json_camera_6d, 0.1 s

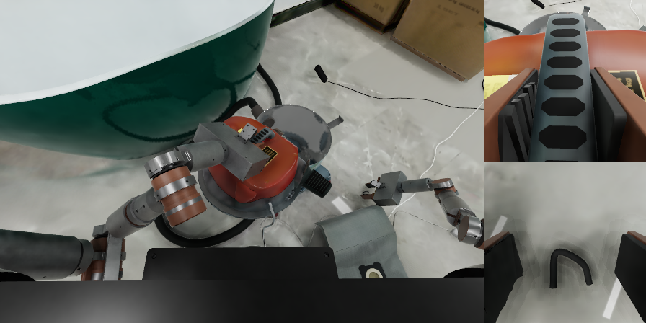R 564 134 1041, -42 21 88, 53 -73 43, 56. L 30 -45 580, 51 -17 84, 74 58 -33, 25. Base. Camera 990, 1 -50 -86
{"right": {"position": [0.564, 0.134, 1.041], "rotation": [-0.733, -0.652, -0.194, 0.534, -0.728, 0.429], "gripper": 0.056}, "left": {"position": [0.030, -0.045, 0.580], "rotation": [0.432, -0.795, -0.425, 0.744, 0.581, -0.331], "gripper": 0.025}, "base": [0.000, 0.000, 0.000]}

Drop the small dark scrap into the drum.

{"right": {"position": [0.564, 0.134, 1.043], "rotation": [-0.733, -0.652, -0.194, 0.534, -0.728, 0.429], "gripper": 0.056}, "left": {"position": [0.030, -0.045, 0.580], "rotation": [0.432, -0.795, -0.425, 0.744, 0.581, -0.331], "gripper": 0.000}, "base": [0.000, 0.000, 0.000]}
